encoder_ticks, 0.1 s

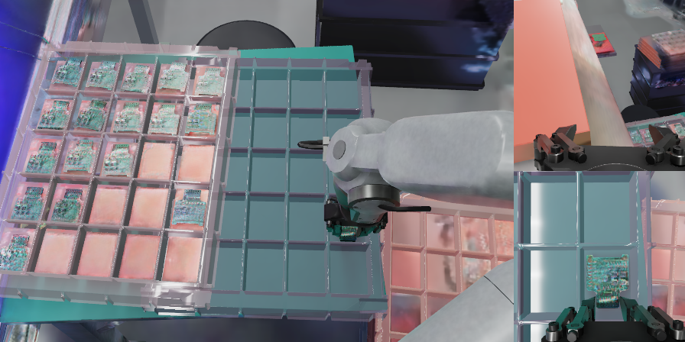R joints 68 39 -138 115 149 -20 31, 378 -314 16, 12 0 -99, -4 -100 0, 32. L joints 35 75 -7 -115 -135 26 33, 416 321 545, 77 -25 -59, -29 -96 2, 89. Camera 7 -195 902, 48 3 -87, 0 -100 -3
2825,2494,481,3358,3748,1824,2402,32,2442,2897,1963,739,508,2341,2429,89

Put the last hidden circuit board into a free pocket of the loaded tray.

2825,2494,481,3358,3748,1824,2402,16,2442,2897,1963,739,508,2341,2429,89
